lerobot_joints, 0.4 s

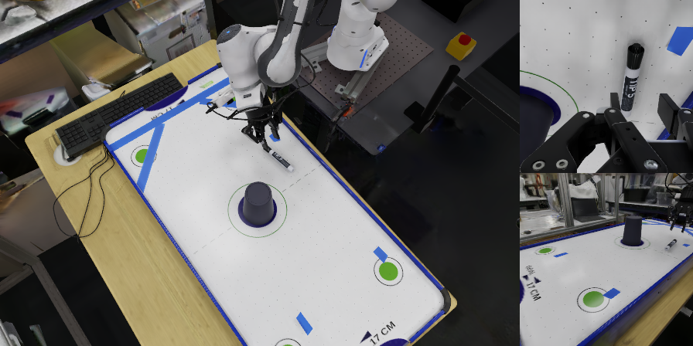R joints -27 9 32 -142 40 146 -126, 455 109 161, -3 43 -90, -100 -8 0, 42. Camera 905 574 1210, -30 -34 -89, -75 66 0
{"j1.pos": -26.6, "j2.pos": 9.0, "j3.pos": 31.9, "j4.pos": -142.3, "j5.pos": 40.3, "j6.pos": 145.6, "j7.pos": -126.1, "grip.pos": 47}

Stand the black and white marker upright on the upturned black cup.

{"j1.pos": -25.3, "j2.pos": 14.2, "j3.pos": 32.8, "j4.pos": -142.2, "j5.pos": 41.0, "j6.pos": 151.0, "j7.pos": -126.7, "grip.pos": 48}
